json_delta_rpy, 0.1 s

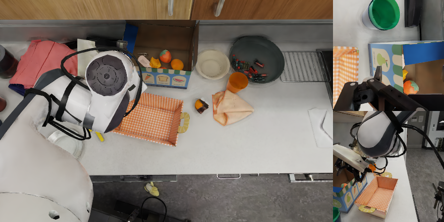R 710 242 214, 50 29 -82, 83 12 55, 87. Camera 416 -4 795, 29 9 -95, 30 -96 1

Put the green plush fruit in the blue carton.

{"arm": {"position": {"x": -10.1, "y": 8.2, "z": -3.9}, "rotation": {"roll": -1.0, "pitch": 0.8, "yaw": 2.8}, "grip": 0.99}}
